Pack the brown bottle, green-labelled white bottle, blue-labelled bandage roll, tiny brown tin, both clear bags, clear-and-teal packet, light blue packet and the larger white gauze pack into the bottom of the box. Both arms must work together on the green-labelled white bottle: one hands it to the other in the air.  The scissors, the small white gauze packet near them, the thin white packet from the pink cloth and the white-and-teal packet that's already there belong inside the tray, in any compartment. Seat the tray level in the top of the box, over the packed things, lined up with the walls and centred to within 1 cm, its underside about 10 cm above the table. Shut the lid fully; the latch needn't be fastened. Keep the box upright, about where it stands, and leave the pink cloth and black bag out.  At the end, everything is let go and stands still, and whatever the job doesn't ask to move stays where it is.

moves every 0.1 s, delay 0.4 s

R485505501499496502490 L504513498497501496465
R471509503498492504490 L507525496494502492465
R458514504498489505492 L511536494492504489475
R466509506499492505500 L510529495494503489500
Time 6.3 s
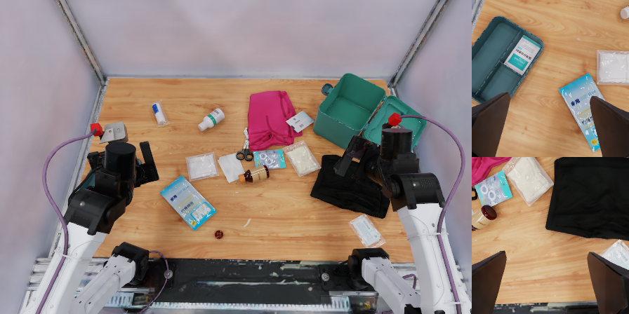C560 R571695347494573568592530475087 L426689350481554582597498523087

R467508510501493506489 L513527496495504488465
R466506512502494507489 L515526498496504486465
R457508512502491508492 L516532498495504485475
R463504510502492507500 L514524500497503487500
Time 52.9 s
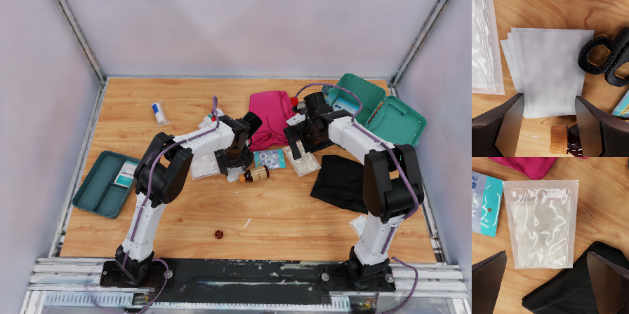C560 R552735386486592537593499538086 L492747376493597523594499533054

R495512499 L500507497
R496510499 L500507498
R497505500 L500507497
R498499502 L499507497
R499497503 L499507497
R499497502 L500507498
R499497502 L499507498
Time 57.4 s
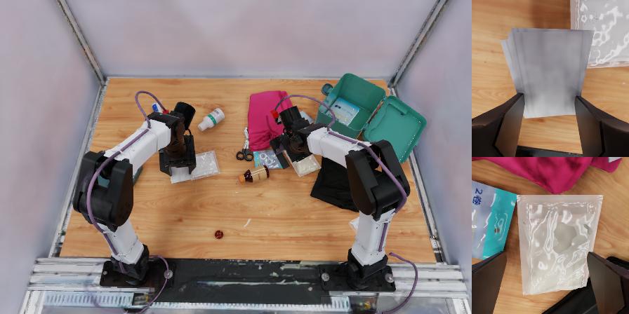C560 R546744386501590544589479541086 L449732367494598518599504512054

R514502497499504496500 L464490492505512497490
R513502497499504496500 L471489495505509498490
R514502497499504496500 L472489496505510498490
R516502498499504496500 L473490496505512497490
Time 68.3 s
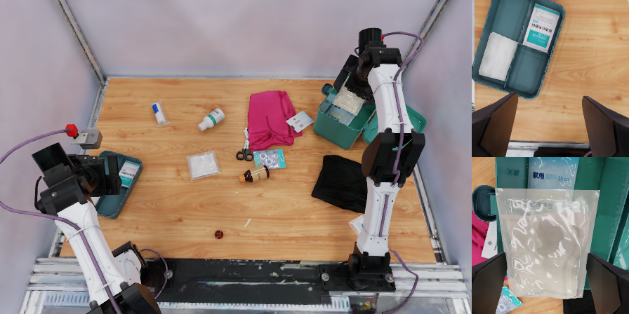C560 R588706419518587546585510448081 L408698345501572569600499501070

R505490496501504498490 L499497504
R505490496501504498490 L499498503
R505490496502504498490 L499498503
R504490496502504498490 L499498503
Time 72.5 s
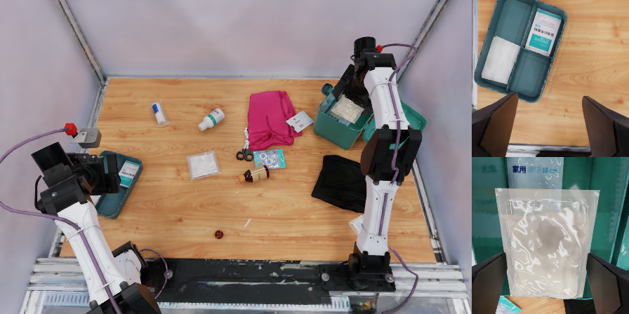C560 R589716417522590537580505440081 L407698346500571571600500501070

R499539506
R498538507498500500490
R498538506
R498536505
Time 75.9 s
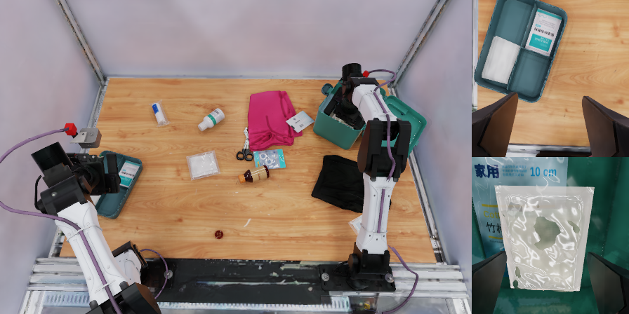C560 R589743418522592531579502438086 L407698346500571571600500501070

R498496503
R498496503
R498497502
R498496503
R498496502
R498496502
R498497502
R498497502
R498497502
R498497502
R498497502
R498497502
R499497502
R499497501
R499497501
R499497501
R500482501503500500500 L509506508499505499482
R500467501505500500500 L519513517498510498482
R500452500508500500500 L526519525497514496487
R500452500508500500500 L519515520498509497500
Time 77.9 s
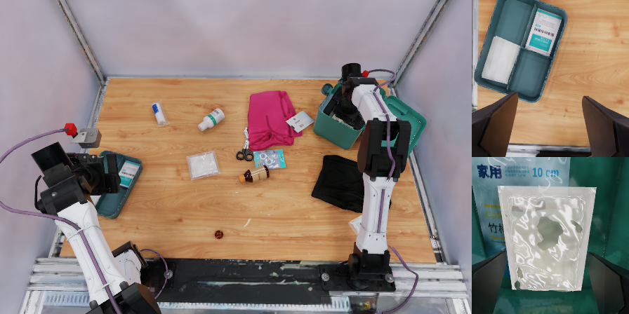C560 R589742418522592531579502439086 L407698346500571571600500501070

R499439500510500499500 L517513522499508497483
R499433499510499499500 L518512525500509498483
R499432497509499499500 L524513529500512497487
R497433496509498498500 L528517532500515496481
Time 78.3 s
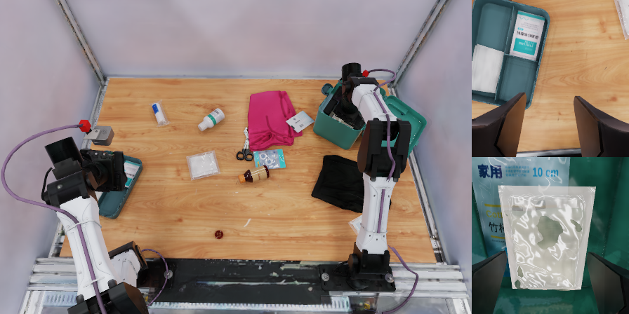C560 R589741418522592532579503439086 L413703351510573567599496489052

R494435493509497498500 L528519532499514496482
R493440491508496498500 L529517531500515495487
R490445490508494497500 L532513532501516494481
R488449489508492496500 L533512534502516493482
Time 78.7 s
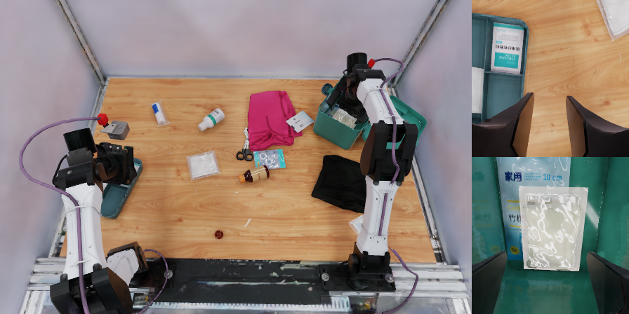C560 R589728420523589539579507439086 L420708357520575563597493478033

R488454488507491495500 L533510534502517493490
R484462486507489494493 L534507537503518493500
R483471484505488494493 L534502540505519493500
R483478485505488493495 L534499541506519493500
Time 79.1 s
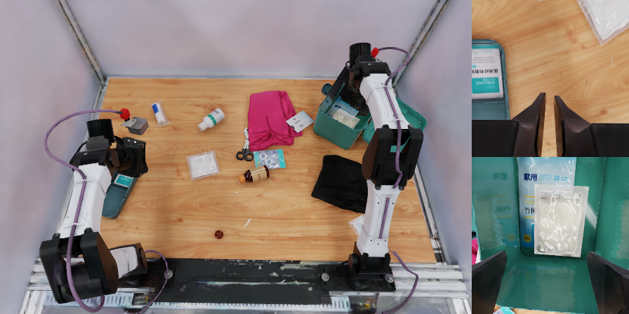C560 R587716419522586546581510442086 L428717365531579553593487466005

R480482488506486493494 L535501540506519492500
R477485489507485492494 L536502538505520492500
R476486489507484492495 L536502537505520492500
R474486490508483492493 L536503537504520492500
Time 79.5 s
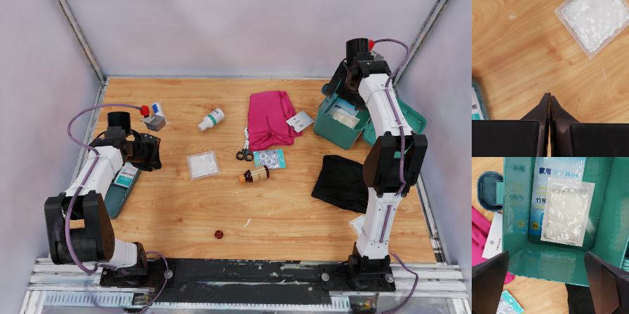C560 R581708416521583552586509450080 L437726373542580543586480454000

R474488490509483491494 L537503536503520491500
R475490490509483491495 L536503534503520491500
R474490491509482491493 L537505532502520491500
R473489492509482491494 L538506528500521491500
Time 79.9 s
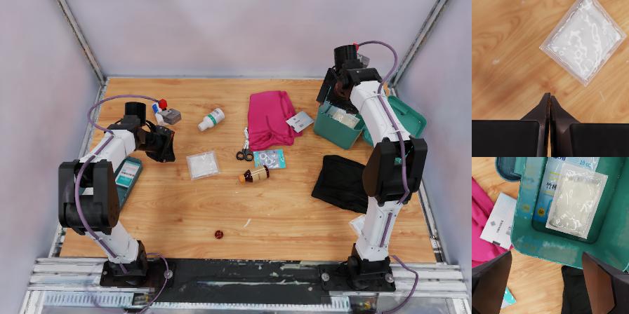C560 R573708412518581555593505463074 L446732382552579534577475441000

R475490493509483492500 L537506525499521491500
R470492490509481491494 L528500514499516492500
R466493488509479490494 L517495502498511493500
R475491491508483492495 L510488494499506494500
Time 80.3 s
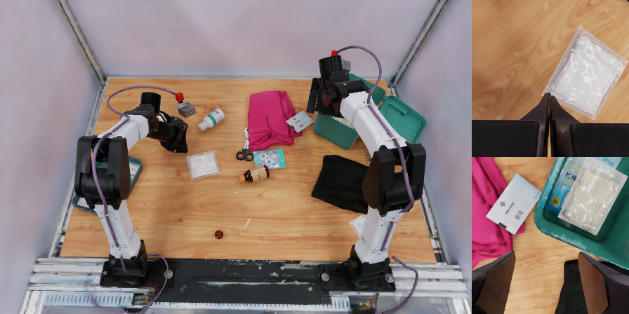C560 R563710407513578561598498481063 L457738395561576524564471428000

R472490491509482492493 L508485496500505494500
R471491491509481492493 L507486499500504495500
R479491492508485493495 L507486499500504495500
R472492489508482492494 L507486499500503495500
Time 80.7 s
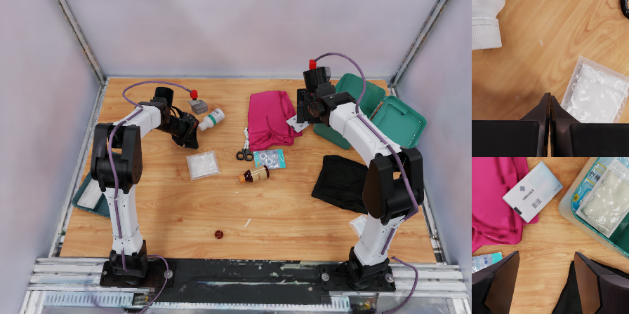C560 R554713403508576565600491498058 L462742399565575516555469423000

R469493489509480492494 L507487499501503495500
R477492491508484493495 L507487499500503495500
R472493489509482493493 L506487499500503495500
R469492490510481493494 L507487499500503495500
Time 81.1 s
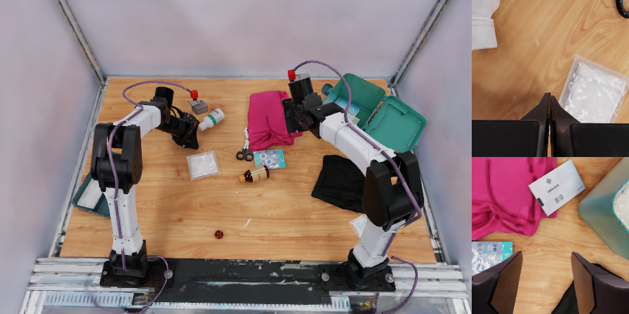C560 R545714400502574568598484515051 L463742398565574515554468422000

R478492492509485495500 L507487499500503495500
R471493490509482494500 L507487499500503495500
R469492490510481494500 L507487499500503495500
R476491492509484495500 L506487499500503495500
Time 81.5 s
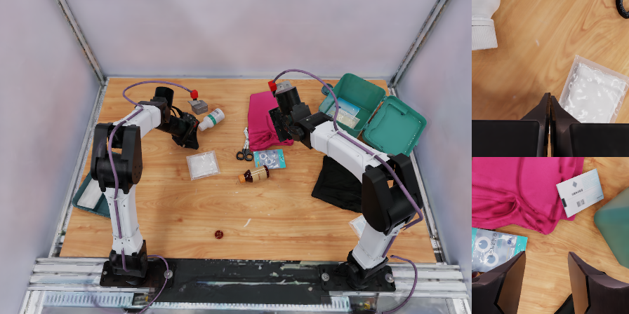C560 R536716396496572570592476530043 L463742398565574515554468422000

R470493489510482495500 L506488500501503496500
R467492489511480495500 L504491499501502497500
R475492492509484496500 L502494499
R470492489510482496500 L502495499
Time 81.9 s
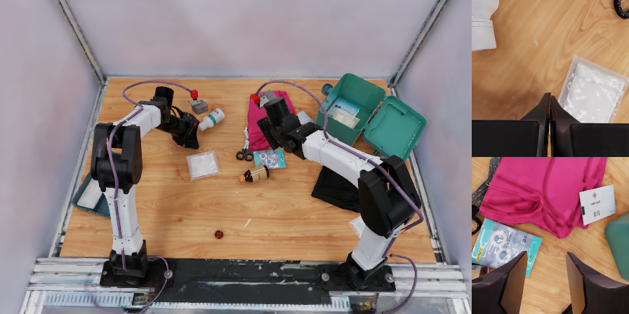C560 R526719392487569571582467547041 L463741398567573514553467422000

R467493489511480496500 L502495499
R462498486511477494500 L502495499
R455500482511474493500 L502495499
R453500483512473494500 L502495499
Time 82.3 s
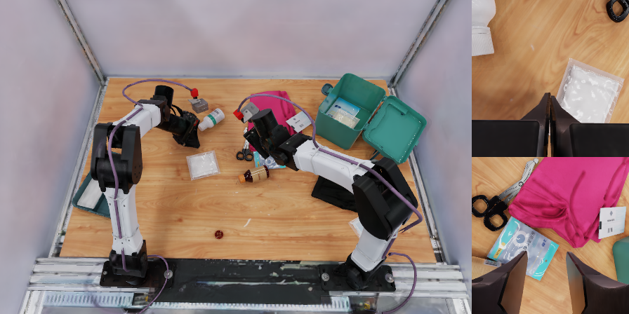C560 R518720388480567572573461556041 L464740398568572514552467421000

R453505484511472493500 L501495499
R454512483510472492500 L501495499
R453514482509472492500 L500496500
R453513481509471492500 L500496500
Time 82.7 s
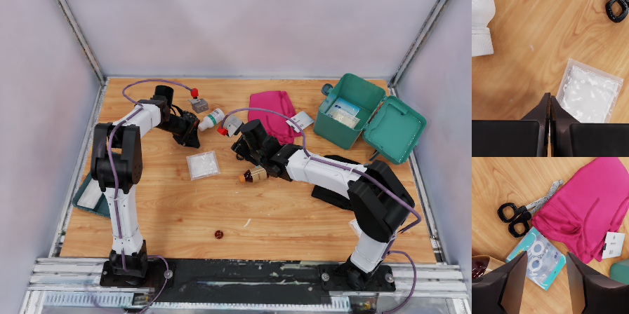C560 R507720384470562572557451566041 L464740398568572514552466421000

R452511480509471492500 L500496501
R452509480510471493500 L500496501
R450508480510471493500 L500496501
R450503482510472495500 L500496501
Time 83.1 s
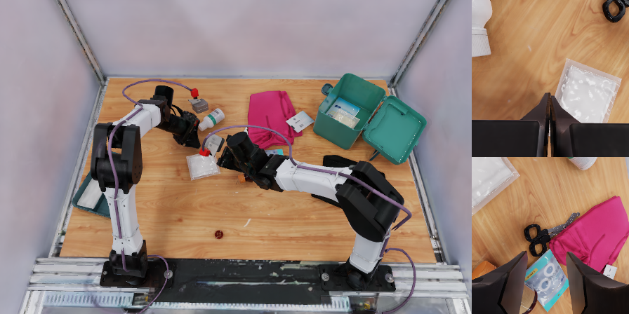C560 R493724378457560568533440573041 L464740398569572513551466421000

R453498485510474496500 L500496501
R457492489509477499500 L500496501
R465494494507482501500 L500496501
R473497496506486502500 L500496501
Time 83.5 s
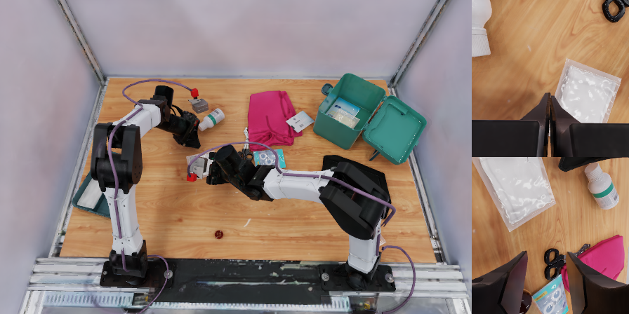C560 R483729372449561560510435575041 L464740398569572513551466421000

R478501498504490503500 L500496501
R481502497503491503500 L500496501
R482500497503492503500 L500496502
R483499497502492504500 L500496502
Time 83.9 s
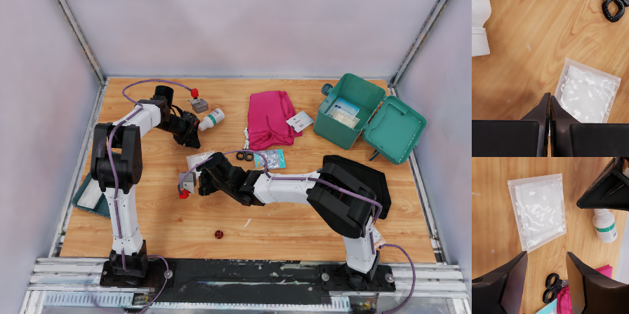C560 R473732369442561553492430571041 L464740398569572513551466421000

R483499497502493504500 L500496501
R483500497502493504500 L500497501
R485499497502493504500 L500497501
R486496497501494504500 L500498501
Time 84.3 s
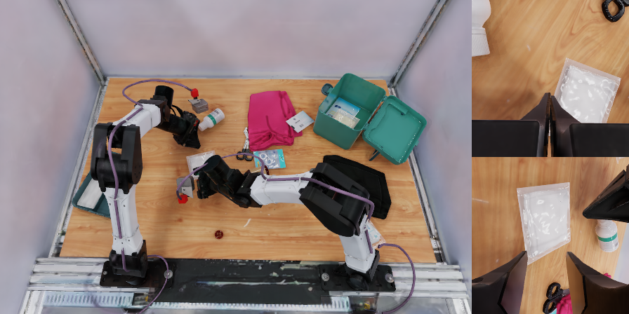C560 R471735369441562552488429570041 L464740398569572513551466421000

R487493497501495504500 L500498500
R488492498501495504500 L500498500
R489492498501495504500 L500498500
R489493498501495504500 L500498501
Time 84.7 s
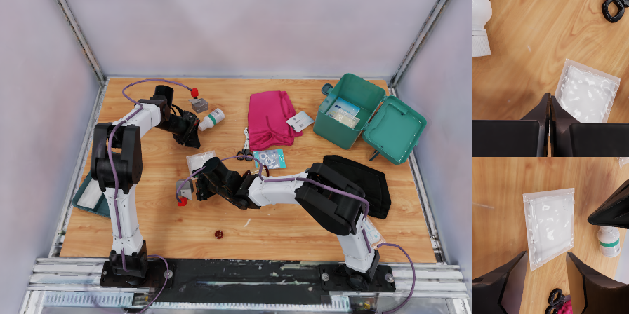C560 R470737368440561551486429569041 L464740398569571513551466421000

R489492498501495504500 L500498501
R489493498501495504500 L500498500
R489493498501496504500 L500498500
R489493498501496504500 L500498500
R489493498500496504500
R490493498500496504500
R490493498500496504500
R490493498500496504500
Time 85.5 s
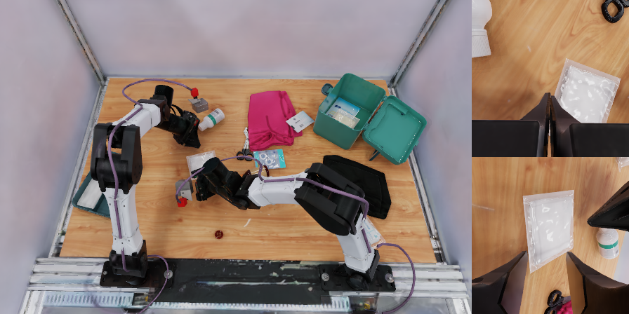C560 R470737368439561551486428568041 L464739398569571513551466421000

R490493498500496504500
R490494498500496504500
R490493499501496504500
R492494500501497503500
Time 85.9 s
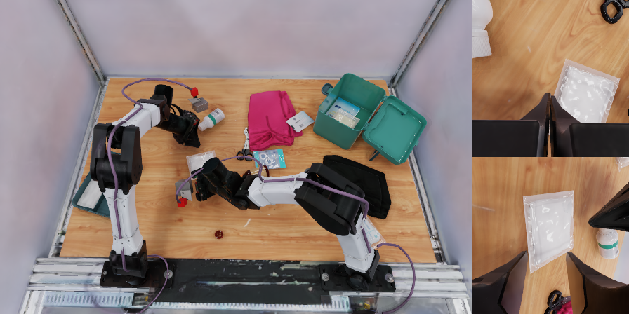C560 R470737368439561551486428568041 L464739398569571514551466421000

R494495500501498502500
R495496500
R495496500
R495496500
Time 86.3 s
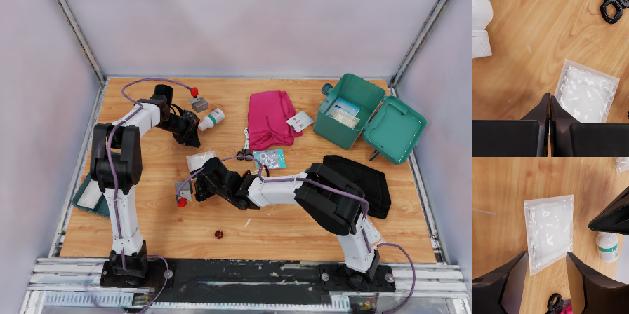C560 R469737368437560550486428568041 L464739398569571514551466421000

R495496500
R495496500
R496497500
R498499500
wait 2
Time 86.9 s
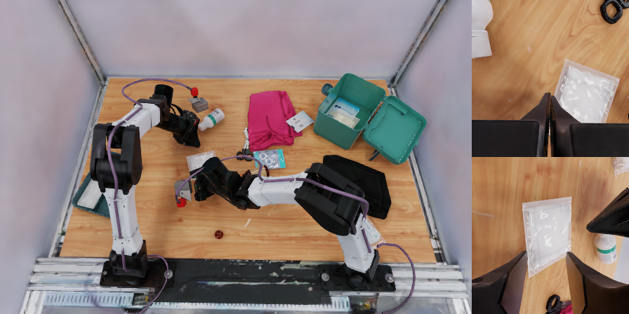C560 R468736368437559550486428568041 L464739398569571514551466421000

hold
R502503503500498499500 L499511501
R504505505500496499500 L499522503
R504511505500496499500 L499526503
R504517504 L499529503
R506522505 L499532501
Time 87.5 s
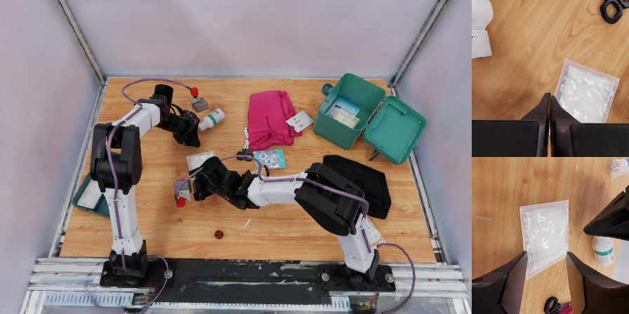C560 R467735368436559549486428567041 L464739398569571514551467421000

R507526503 L499536499496500500500
R508526502 L499531498496500500500
R510526502 L499525498496500500500
R511524501 L499517498496500500500
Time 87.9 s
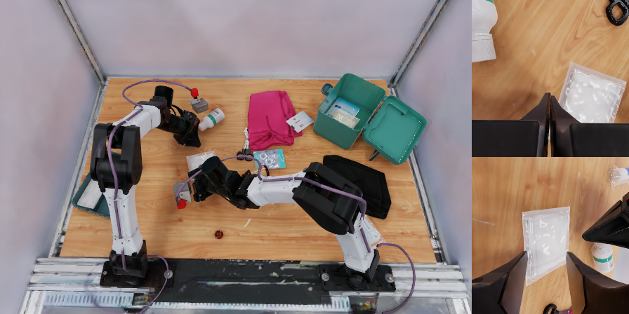C560 R465738368433558547483427566041 L465741400569570516550469419000

R512523501499501498500 L499513498496500500500
R512518501499502498500 L498511497496500501500
R513518500498502497500 L498509497496500501500
R515517499497502496500 L498509497496500501500
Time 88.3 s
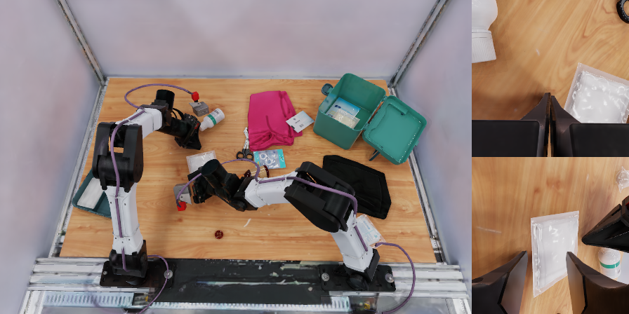C560 R465742368433557546483427566041 L465745399569571516550469420000

R516517499497502495500 L498509497496500501500
R516514498497502495500 L498509497496500501500
R516511498497502495500 L498509497496500501500
R516508498497502495500 L498509498497500501500
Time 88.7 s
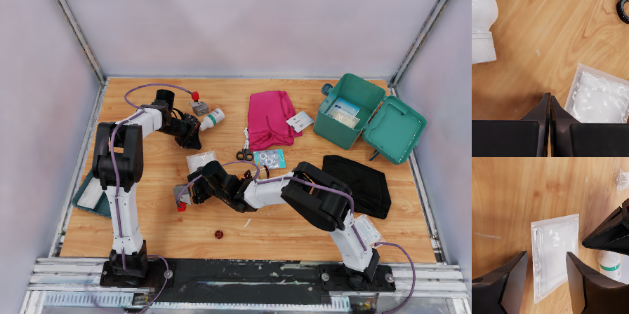C560 R464742369431555547484425565041 L465744400569570516550469420000

R516505498497502495500 L499508500
R516505498497502495500 L499507501
R516505498497502495500 L499504502
R516506499497502495500 L499504502
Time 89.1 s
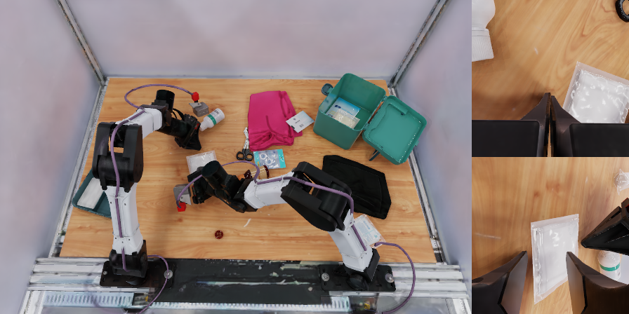C560 R464742369431555547484425564041 L465745398569571514550467420000

R516506499497502495500 L499504502
R515506498497502495500 L499504502
R515505499497502495500 L499504502
R515505499497502496500 L499504502
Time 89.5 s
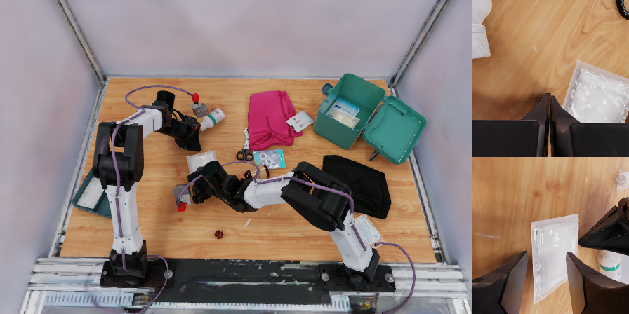C560 R464742369431555547484425565041 L465746398569571514550467420000

R515505499497502496500 L499504502
R514505499497502496500 L499504502
R515506499497502496500 L499504501
R514505499497502496500 L498504501
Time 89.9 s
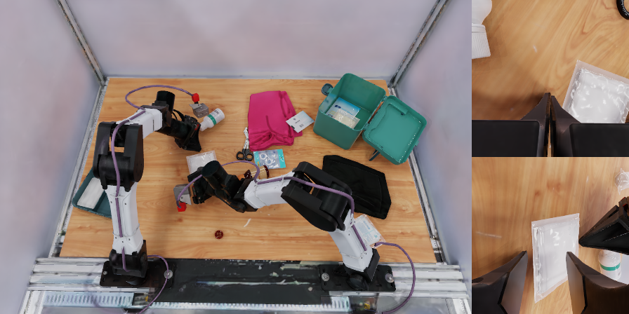C560 R464742369432556547484425565041 L465746398569571514550466420000

R515506499497502496500 L498504500
R514505499497502496500 L498504500
R514505499497502496500 L498504500
R514505499497502496500 L498504500
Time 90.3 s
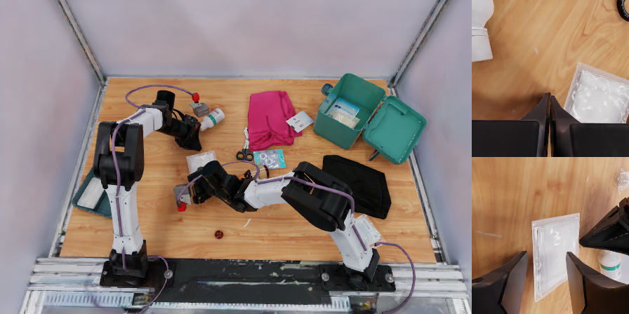C560 R464742369432556547484426565041 L465746399569571514550466420000

R515505499497502496500 L498504500
R514505499497502496500 L498504500
R513505499498502496500 L498504500
R511505499498501497500 L498504499
R510505498498501497500 L498504500
R510505498498501497500 L498503500
R510505498498501497500 L498503500
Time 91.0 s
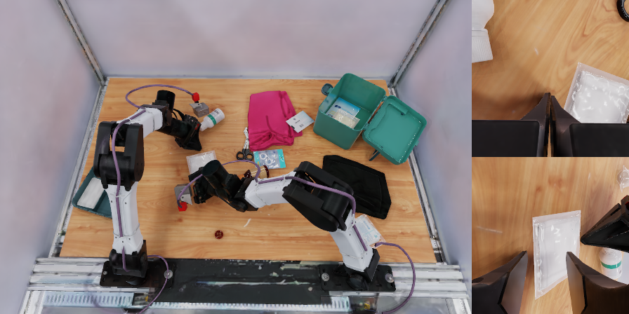C560 R465743369432557547483426565041 L465746399569571514550466420000

R510505498498501497500 L498503500
R510505499498501497500 L498504500
R509505499498501498500 L498504500
R507505499 L498504500
R505504499 L498504500
R504504499 L498503500
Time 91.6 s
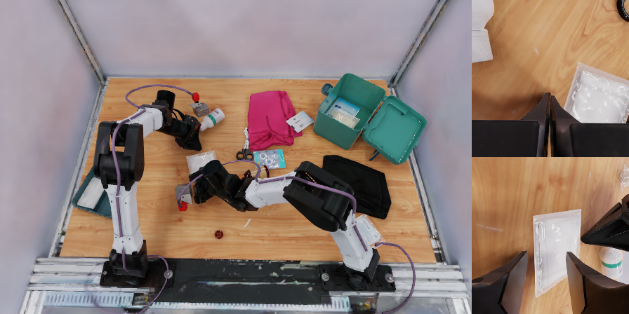C560 R466743369433558547483427566041 L465746399569571514550466420000

R503504499 L498503500
R503504499 L498503499
R503508499 L498502500
R503511499 L498500500
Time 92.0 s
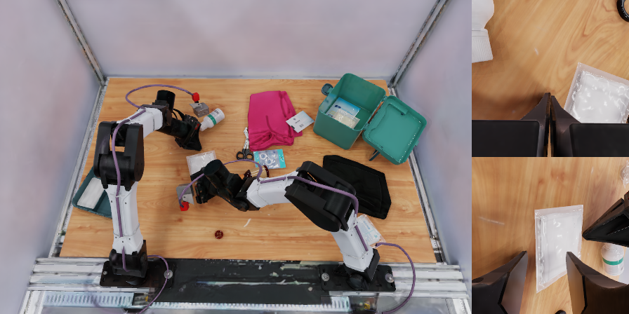C560 R467743369434558547482427566041 L465746399569571514550466420000

R503511499 L498500500
R503511499 L498501499
R503511499
R503511499 L498501499
R503510499 L498501497
R502510499 L498501494
R503510499 L498501491
R503510499 L499501488
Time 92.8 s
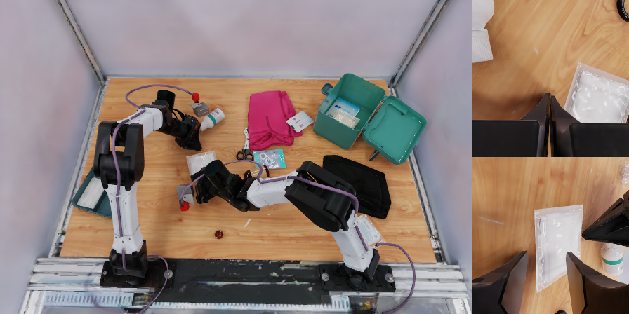C560 R467743369433558547483427566041 L465746399569571514550466420000

R502510499 L500501486
R502510499 L500501484
R503510499502501499500 L501501482
R503510498506501500500 L501502480496499501500
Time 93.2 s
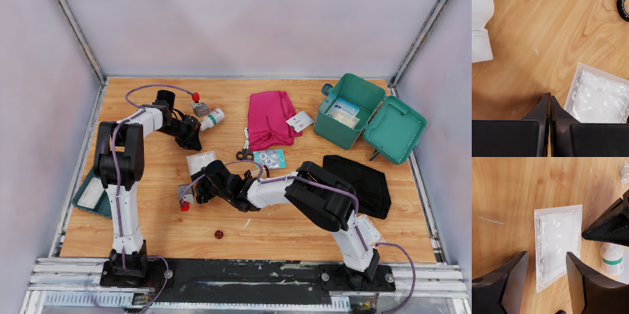C560 R467743369433557547483426566041 L465746399570571514550467420000

R503509498510501501500 L501502477495499501500
R502509497512501500500 L501502475494499501500
R503510499510502499500 L502502470494499501500
R501510499507502498500 L503502468493499502500
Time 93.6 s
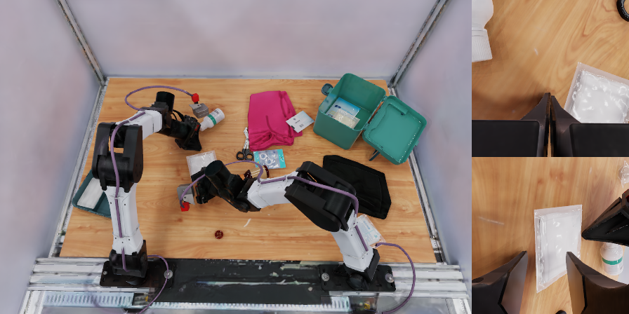C560 R467742369432556548484425565041 L465746399570570517550469419000

R501510500504502497500 L504502466493499502500
R501510500502501497500 L505502467493499502500
R501510499502501497500 L505502468494499502500
R501511499502501497500 L505502470494499502500
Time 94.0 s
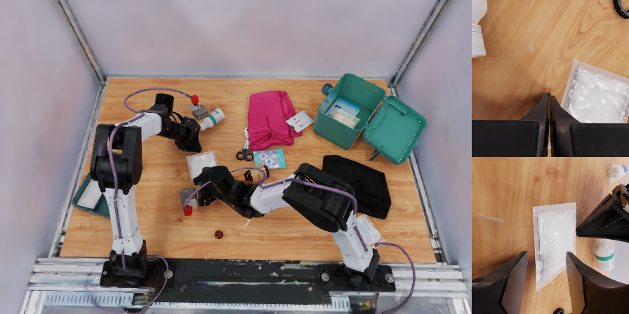C560 R468742369431550552487420559041 L465746397570569517550470419000

R501510499502501497500 L505502472494499501500
R501510499501501497500 L504502475494499501500
R501511499501501497500 L503502477494498501500
R501511499501501497500 L503502478493499501500
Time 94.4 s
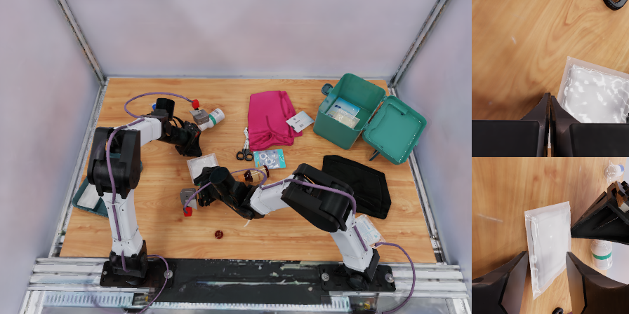C560 R468742369431549553487419557041 L466746392570569517550470419000

R501505499501501497460 L503502479493499501500
R501500499501501497460 L503502479493499501500
R500494500502501497473 L501494486493499502500
R501493500499502497487 L499486492493499502500
